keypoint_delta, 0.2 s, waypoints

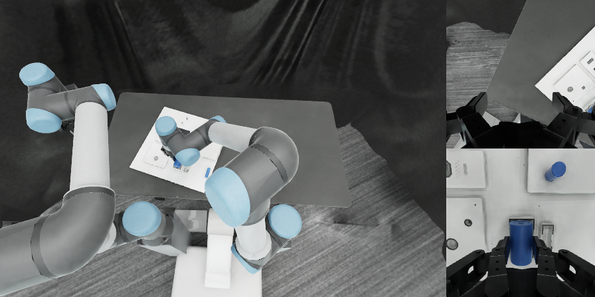R -198 997 465, 0 100 0, 95 0 -32, 30. L -520 783 493, 0 100 0, 91 0 40, 85. Camera 1056, 1 89 46, 100 -1 0

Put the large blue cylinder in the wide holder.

R502509501529500489471499509 L500500500500500500500500500
